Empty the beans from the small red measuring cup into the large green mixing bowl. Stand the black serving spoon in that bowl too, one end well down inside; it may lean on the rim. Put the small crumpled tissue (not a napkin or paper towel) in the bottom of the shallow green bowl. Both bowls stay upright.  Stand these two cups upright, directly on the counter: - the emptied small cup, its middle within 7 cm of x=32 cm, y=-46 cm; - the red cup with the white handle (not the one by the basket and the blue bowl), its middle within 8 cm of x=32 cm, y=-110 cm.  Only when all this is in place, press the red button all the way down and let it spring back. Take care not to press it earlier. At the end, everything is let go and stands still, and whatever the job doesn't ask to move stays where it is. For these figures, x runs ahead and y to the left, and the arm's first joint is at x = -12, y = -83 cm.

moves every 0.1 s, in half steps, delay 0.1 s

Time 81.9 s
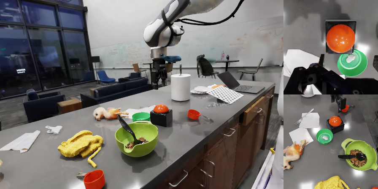C515 R529549452499600499443499418088e587454351

hold
hold
hold
hold
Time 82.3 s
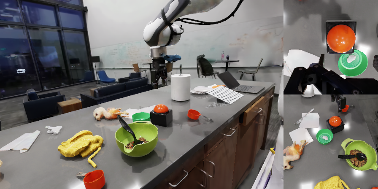C515 R529549452500600500443500418088e587454350

hold
hold
hold
hold
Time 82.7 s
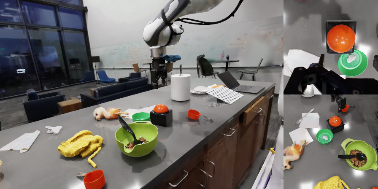C515 R528549452500600500443500418088e587454350

hold
hold
hold
hold
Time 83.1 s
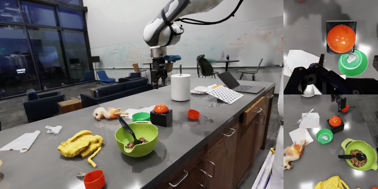C515 R529549452500600500443500418088e587454350

hold
hold
hold
hold
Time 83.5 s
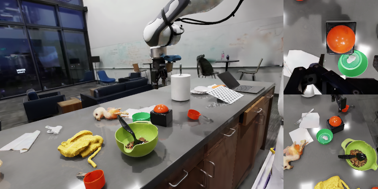C515 R529549452500600500443500418088e587454350

done
